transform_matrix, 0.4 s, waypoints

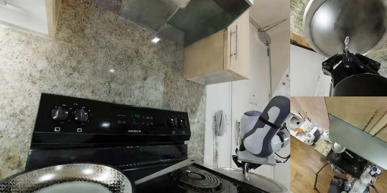R 601 -489 60, 15 -48 -87, 94 33 -1, 11. Camera 483 476 293, 67 -73 15, -74 -66 9
matrix: -0.289 0.945 0.154 0.601 0.816 0.327 -0.477 -0.489 -0.501 -0.012 -0.865 0.060; gripper: 0.011

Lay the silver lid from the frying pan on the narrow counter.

matrix: -0.268 0.950 0.160 0.604 0.816 0.312 -0.487 -0.496 -0.512 0.001 -0.859 0.048; gripper: 0.000
